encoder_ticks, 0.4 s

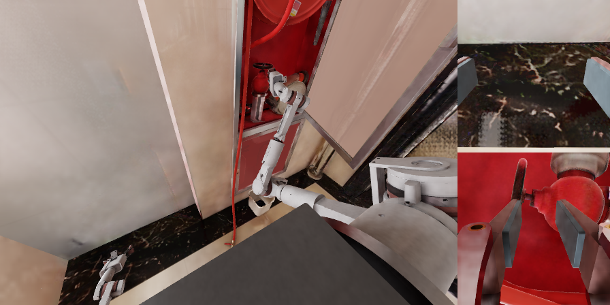R joints 146 -95 -59 -105 -18 62 57, 738 -607 1232, 86 -51 -6, -16 -16 -97, 29. L joints -90 -96 88 -56 27 9 -20, 641 405 416, 73 2 -68, 0 -100 -2, 78. Torso joints 476. Base. Head -29 41. Camera 102 -27 1438, 66 -35 -66, -47 -88 0
3712,962,1381,855,1846,2756,2698,29,1029,951,3052,1413,2352,2146,1822,78,476,0,0,2048,1723,2517

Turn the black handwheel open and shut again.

3742,909,1352,926,1633,2641,2948,38,1029,951,3052,1413,2352,2146,1822,78,476,0,0,2048,1724,2518
